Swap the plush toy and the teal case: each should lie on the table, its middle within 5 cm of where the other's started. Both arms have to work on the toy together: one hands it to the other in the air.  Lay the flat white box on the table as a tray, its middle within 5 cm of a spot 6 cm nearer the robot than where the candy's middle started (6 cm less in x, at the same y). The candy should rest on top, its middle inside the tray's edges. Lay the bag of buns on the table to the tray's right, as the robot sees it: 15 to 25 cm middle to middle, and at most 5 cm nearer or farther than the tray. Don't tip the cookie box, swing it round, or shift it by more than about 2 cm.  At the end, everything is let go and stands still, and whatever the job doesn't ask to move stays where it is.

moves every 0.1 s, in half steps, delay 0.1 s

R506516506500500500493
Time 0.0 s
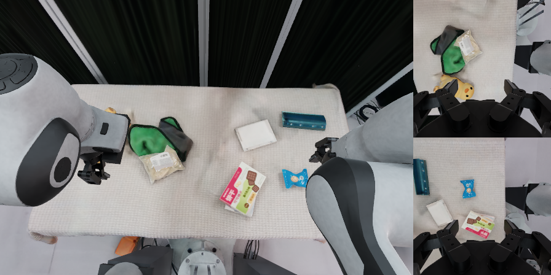C569 R564635280500600498492498400085e556550163 L441635294498600500490500400085e432550175

R513532509500502500493
R527576523500502500495
R544618532500504500500
R558656539
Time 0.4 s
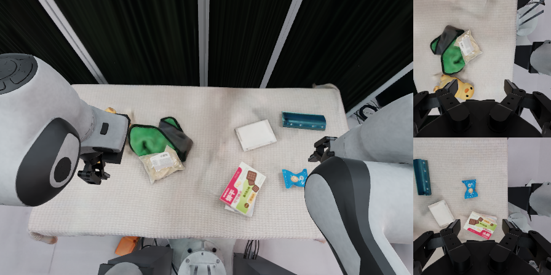C569 R566641283500600500491500400078e557548168 L441635294498600500490500400085e432550175

R566676542498504500500
R568684544
R571684548496502498500
R562680541
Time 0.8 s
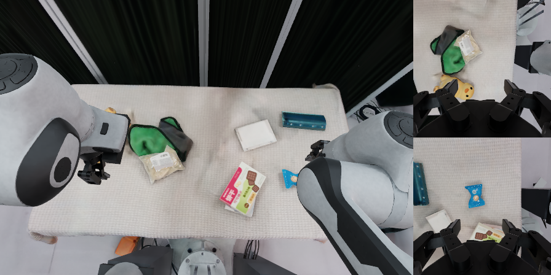C569 R575665290499600502487502401078e559544187 L441635294498600500490500400085e432550175

R552678535496500498500
R535648522
R523618515
R515572511
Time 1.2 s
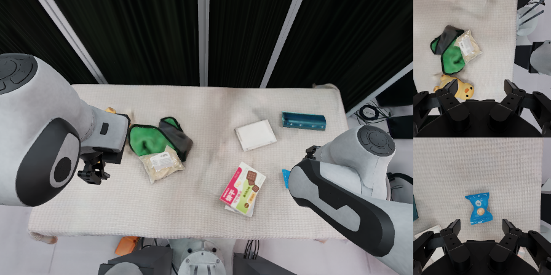C569 R580687293500600501486501401078e562543210 L441635294498600500490500400085e432550175

R511536511
R509514510
R506504506
R506502504
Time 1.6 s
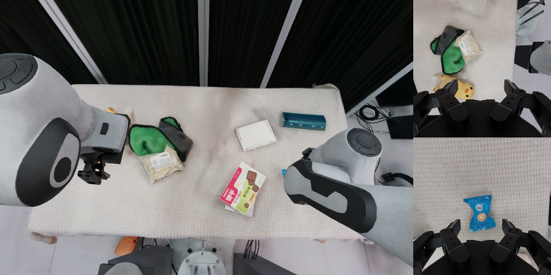C569 R581691294501600500486500401078e564544217 L441635294498600500490500400085e432550175

R504504500
R504504500
R504506500
R502504500
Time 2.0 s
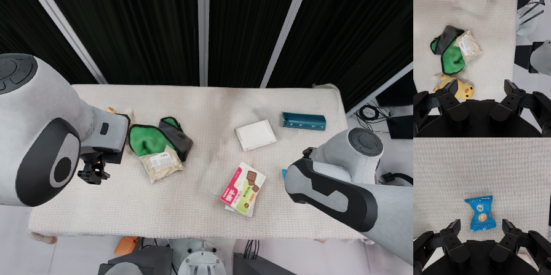C569 R581691294500600500487500401078e564544218 L441635294498600500490500400085e432550175

R502504500
hold
hold
hold
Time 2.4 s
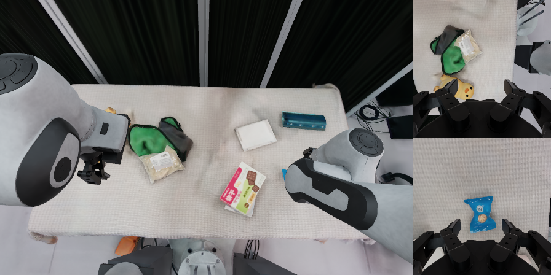C569 R581692294500600500487500401078e564544218 L441635294498600500490500400085e432550175

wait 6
R498514500
R498530500
R496552498
R496568498
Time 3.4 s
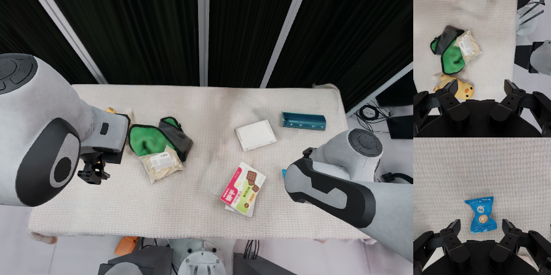C569 R582694294500600501487501401078e564545221 L441635294498600500490500400085e432550175

R494574496
R492574498
R490566501
R490558505
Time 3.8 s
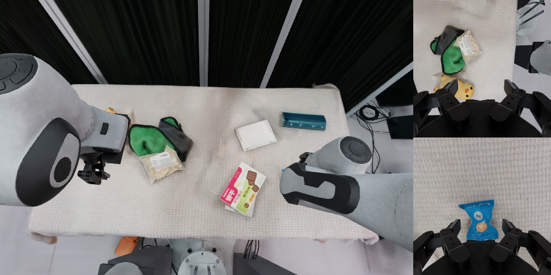C569 R582704293500600500487501401078e565549230 L441635294498600500490500400085e432550175

R492538506
R492522508
R494510508
R492502506
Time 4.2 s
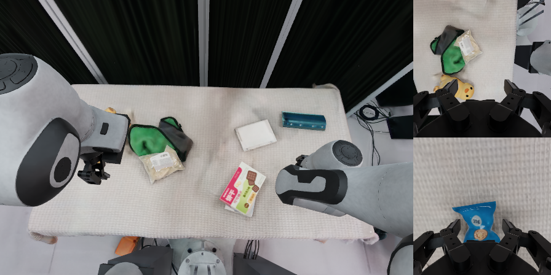C569 R582709293501600500487500401078e566551236 L441635294498600500490500400085e432550175

R492500506500500502460
R492500504500500502460
R494500502500500502460
R496500500500500500460
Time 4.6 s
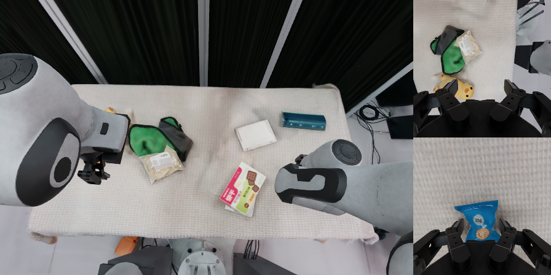C569 R581709294500600500487500401057e566551236 L441635294498600500490500400085e432550175

R498500498498500500460
R500500498498500500460
R500500498498500500460
R500500498498500500460
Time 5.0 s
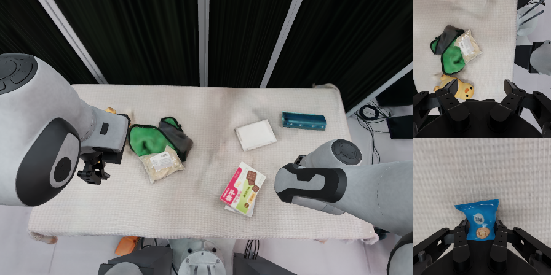C569 R581708294500600500487500401043e566551236 L441635294498600500490500400085e432550175

R500500498498500500460
hold
hold
hold
hold
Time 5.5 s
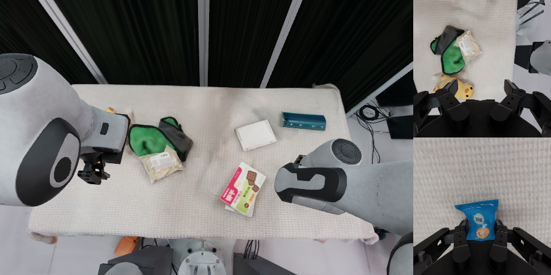C569 R581708294500600500487500401043e566551236 L441635294498600500490500400085e432550175

hold
hold
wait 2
R504482500
R508464500
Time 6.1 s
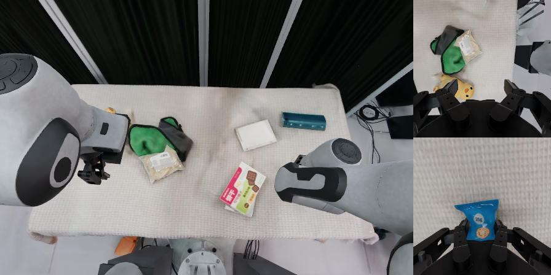C569 R581708294500600499487499401043e566551236 L441635294498600500490500400085e432550175

R501430520502516500490
R494398540502532500490
R460406578504562498490
R429428604504584498490
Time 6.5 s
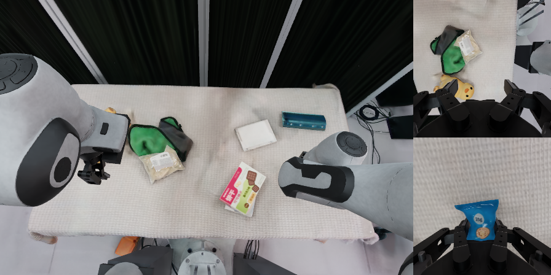C569 R581700298499600498474498403043e565549232 L441635294498600500490500400085e432550175

R404458621504600498490
R397484626502606498490
R397500630500610500490
R403510635498612500490
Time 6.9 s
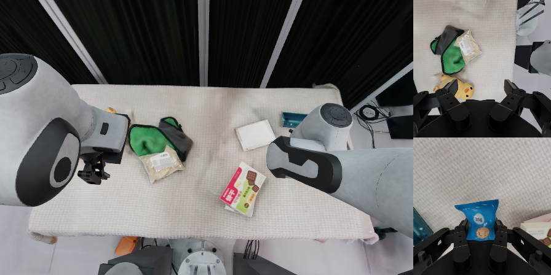C569 R566694315500600501431500428043e560550234 L441635294498600500490500400085e432550175

R409512635498610500490
R413512635500608500490
R434524606500584500490
R454534577500560500490
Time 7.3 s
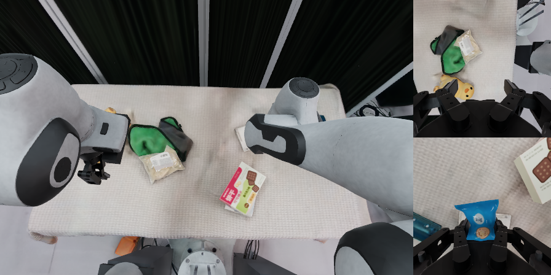C569 R553694332500600500404500471043e555555243 L441635294498600500490500400085e432550175

R476532545500536500490
R491522527500520502490
R497508516500512502490
R497498514502508502490
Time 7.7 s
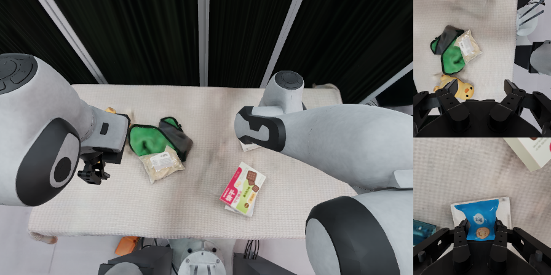C569 R551699337501600499401501483043e552560249 L441635294498600500490500400085e432550175

R495492512502506502490
R493492510502506502490
R492494506
R492498502
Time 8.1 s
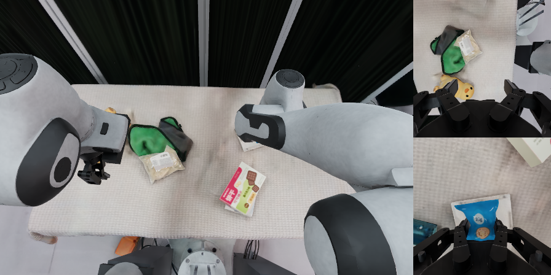C569 R551699338500600500401500485043e552560250 L441635294498600500490500400085e432550175

R496500500
hold
hold
hold
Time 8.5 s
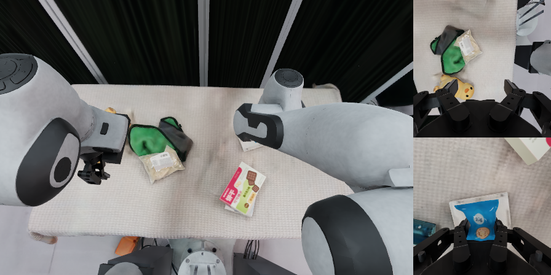C569 R550698338500600500401500486043e551560250 L441635294498600500490500400085e432550175

hold
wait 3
R498518500
R498534500
R498546502
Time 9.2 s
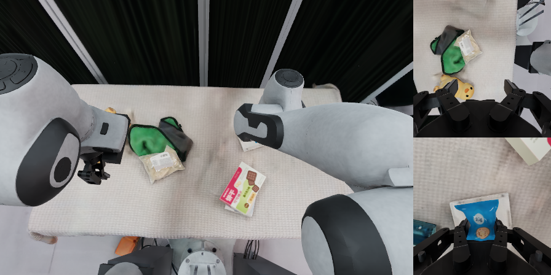C569 R550700338500600499401500486043e551561250 L441635294498600500490500400085e432550175

R496550506
R497538510
R495524512
R493510512
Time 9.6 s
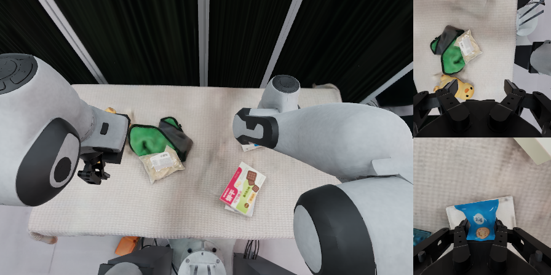C569 R551706337501600498401501487043e550563253 L441635294498600500490500400085e432550175

R493502512506498502490
R493500510506498502519
R492502508504498502519
R494502506504498502519
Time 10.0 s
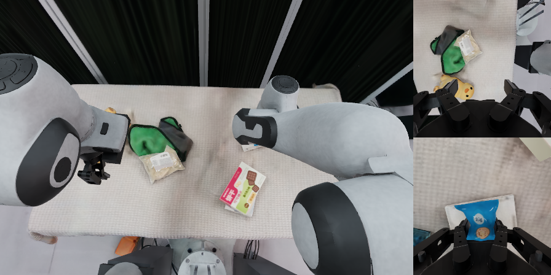C569 R550706338501600499401501487050e550564254 L441635294498600500490500400085e432550175

R496502502502498502512
hold
hold
R504500498
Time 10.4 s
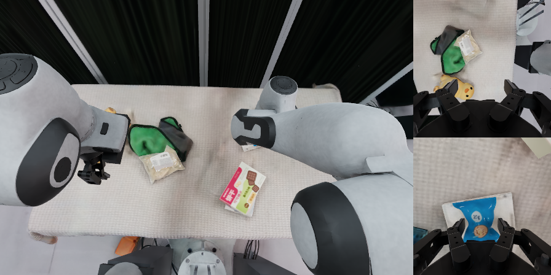C569 R549706339500600500401500486062e550564254 L441635294498600500490500400085e432550175

R504500498
R504500498
hold
hold
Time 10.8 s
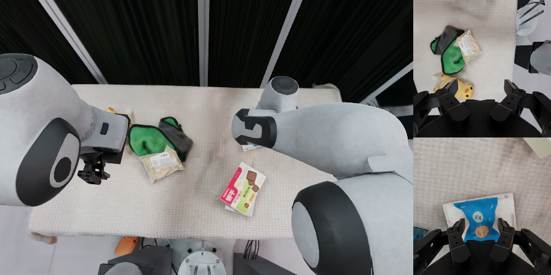C569 R550706339500600500401500486062e550564254 L441635294498600500490500400085e432550175

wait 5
R500480498
R500462500
R498416508
R497376514500496500500
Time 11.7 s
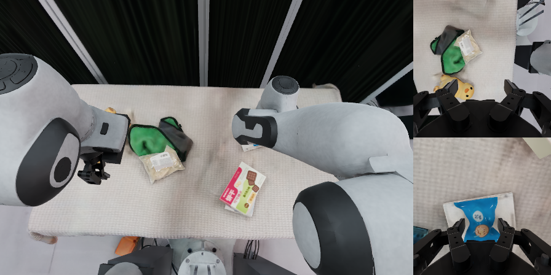C569 R550704339500600501401500486062e551563253 L441635294498600500490500400085e432550175

R483392559498484498500
R474424604498472498500
R474496608496472496491
R479560595496476494491
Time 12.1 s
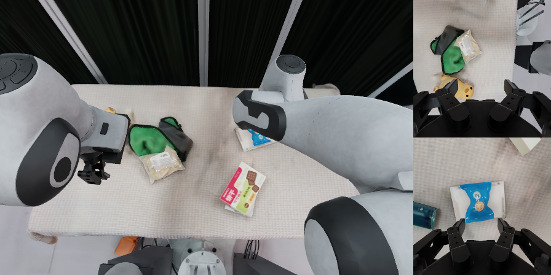C569 R546689349497600503403498477059e551562251 L441635294498600500490500400085e432550175

R489596563494486494494
R500604536494492494500
R505570526496496494500
R505534522
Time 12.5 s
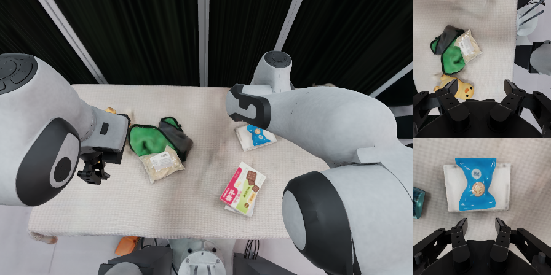C569 R544703354499600500404499472053e549569259 L441635294498600500490500400085e432550175

R503506522
R503492520
R503490516
R505496510
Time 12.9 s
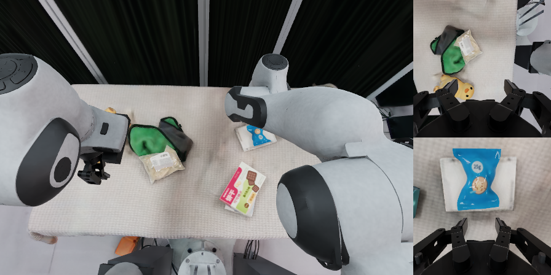C569 R544703357499600501404499471053e549572261 L441635294498600500490500400085e432550175

R506502502
R504504498
R502506496
R500504498
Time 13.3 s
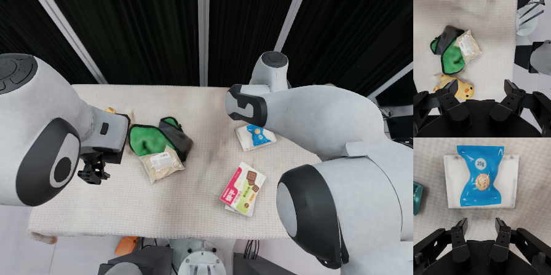C569 R545704357500600500405500470053e549572262 L441635294498600500490500400085e432550175

hold
hold
hold
hold
hold
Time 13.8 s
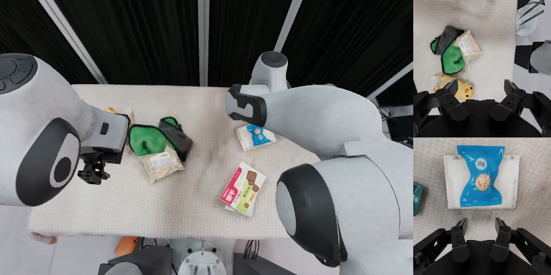C569 R545704357500600500404500470053e549572262 L441635294498600500490500400085e432550175

hold
hold
R500510498
R500522498
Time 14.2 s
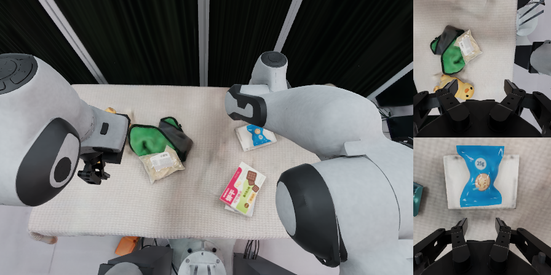C569 R545704357500600500404500471053e549573262 L441635294498600500490500400085e432550175

R500532498
R498540500
R498532504
R498520508
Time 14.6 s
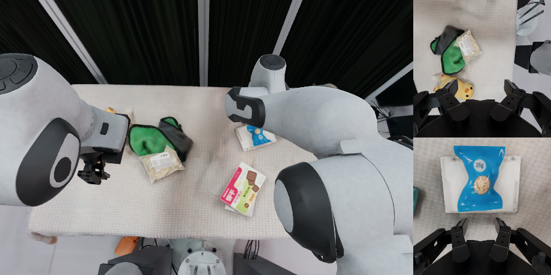C569 R545708356501600498404500471053e549574263 L441635294498600500490500400085e432550175

R500508502
R504500496
R507498482506498502500
R510496467506496502500
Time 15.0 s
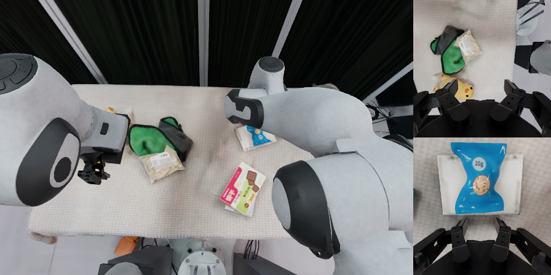C569 R545709356501600498404500471053e549575263 L441635294498600500490500400085e432550175

R513496449504490502500
R517490435504484502500
R522488419502480502500
R525488409502478502500
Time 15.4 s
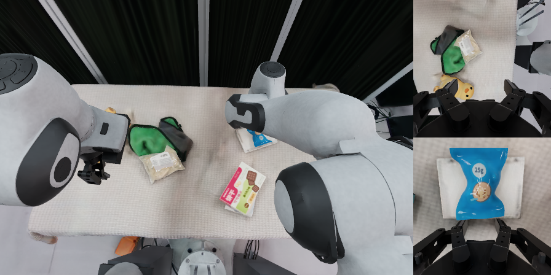C569 R546710351501600499405501468053e549572262 L441635294498600500490500400085e432550175

R529488404502480502494
R531490402502480502494
R535490402502484502500
R537492402502486502500
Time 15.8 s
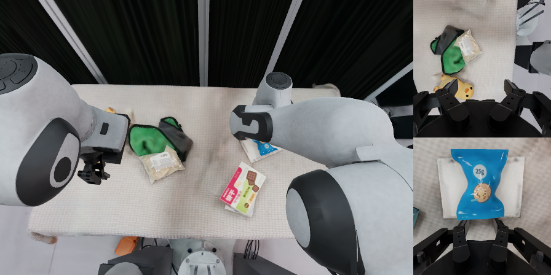C569 R550710341501600499408500461047e551567257 L441635294498600500490500400085e432550175

R539492404502490502500
R541492406502492502500
R543494408502494502500
R545494407
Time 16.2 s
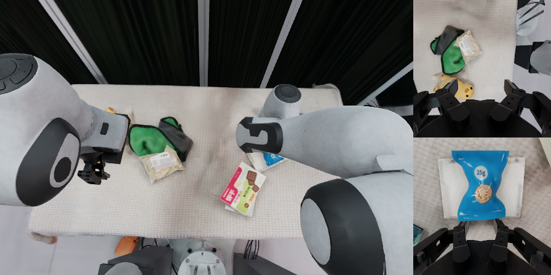C569 R555710331501600499409500460047e554563253 L441635294498600500490500400085e432550175

R547494409504500502500
R547494407502502502500
R547494407502506502500
R549496407502508502500
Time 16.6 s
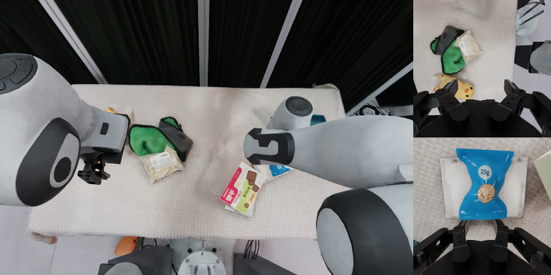C569 R560710322501600499408500462047e556559249 L441635294498600500490500400085e432550175

R549496407502512502500
R549496407502514502500
R547496405502514502500
R545496403502514500500
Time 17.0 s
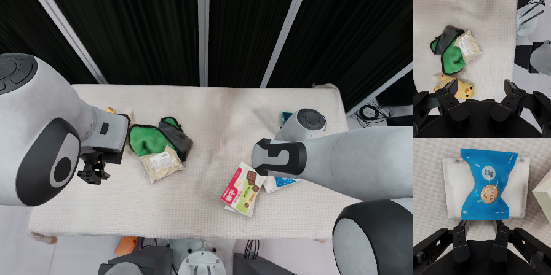C569 R566710313500600499405500468047e558556245 L441635294498600500490500400085e432550175

R541496402502512500500
R537496400502510500500
R529496408502508502500
R526496419
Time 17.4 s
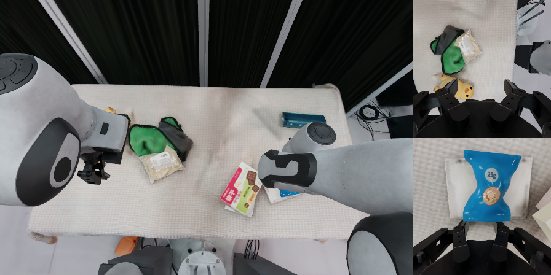C569 R570710303501600499403500474047e560554242 L441635294498600500490500400085e432550175

R519496439
R514496455
R508496468
R507496474
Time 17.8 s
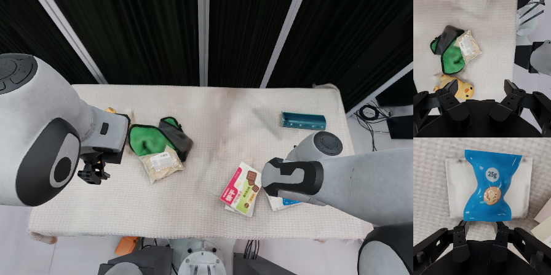C569 R572710298500600499403500476047e561553239 L441635294498600500490500400085e432550175

R507496476
R507496478
R505496484
R504496492
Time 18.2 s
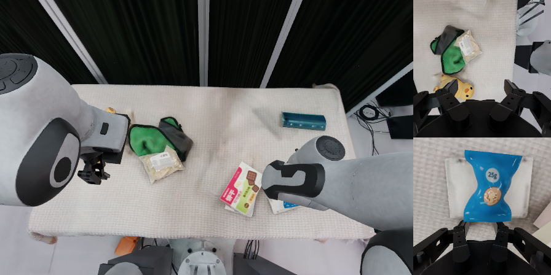C569 R573710295500600499403500475047e561552238 L441635294498600500490500400085e432550175

R502496500
R500496506
R500496508
R500496508
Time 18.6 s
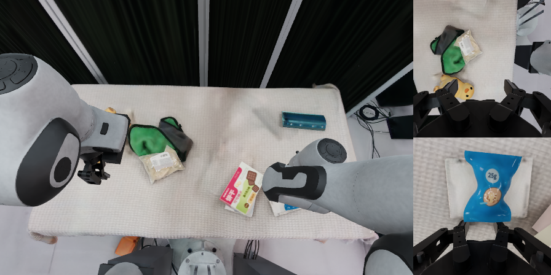C569 R573709295500600500403500475047e561552238 L441635294498600500490500400085e432550175

R500498506
R500498504
R500500504
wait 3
R500482506 L485512511498490496500
R499462510 L471522522498480494500
R501416524500494500500 L434552548491454486500
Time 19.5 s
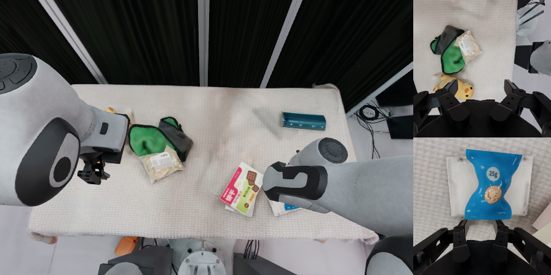C569 R573708296500600501403500475047e561550235 L439636294499600500493500400085e432549178

R500374536498488502500 L406576571487434479500
R526374569500468508538 L383598592481418475500
R525404559500472508538 L410578577483438481500
R550428581501454512535 L407584587479434481500
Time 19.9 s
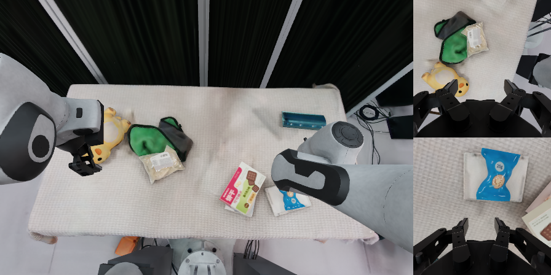C569 R576691305497600503407498464058e562547227 L424646302510599496525494403085e433545191

R571464596501438516527 L403588597475426481500
R562486581499448514518 L426566580479442485500
R580500604501438516510 L407578589475436485500
R589512621505426518500 L397588596469428484500
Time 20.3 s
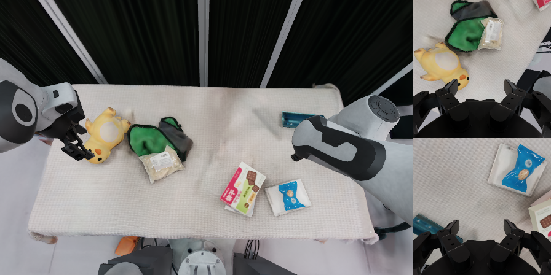C569 R585683316489599505420494440085e565548228 L412656311520597491552481417085e430543215

R600514645509414522500 L380600609463416482500
R609514662513410523500 L381620603459420482500
R611516670517408525500 L393638596455426484500
R595538667519412523500 L442628567465450488500
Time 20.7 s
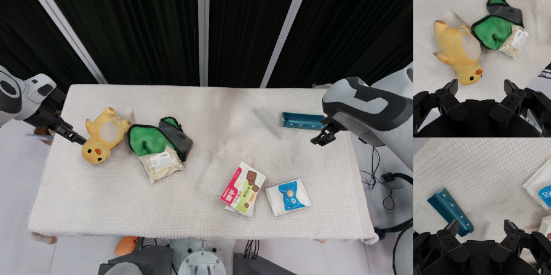C569 R601680335478597506454495411085e572556241 L395670323533593487578465448085e424549239

R579560660519418523500 L482610543477470491500
R540580616513444517500 L505566526488486495500
R508592578505466512500 L511526517494492496500
R490576543498484508500 L505500516
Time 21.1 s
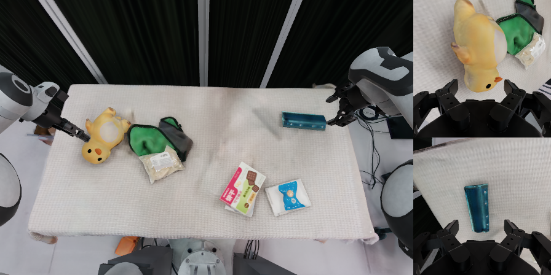C569 R611687353469595506485502401085e581568255 L393685327538591481582458461085e420557255

R485548523496492506500 L503492514
R491522515498496504500 L503492510
R497508510 L504496508
R498506506 L506496504
